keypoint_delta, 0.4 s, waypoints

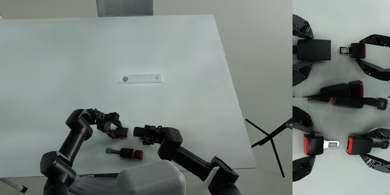R -10 1251 467, -37 87 32, 12 -30 95, 53. L -151 1256 489, 53 85 -3, -13 4 -99, 48. Camera 1271, 0 87 50, 100 0 0

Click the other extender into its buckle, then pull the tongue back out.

R557490536501488531487512454 L494493507509497558492501471
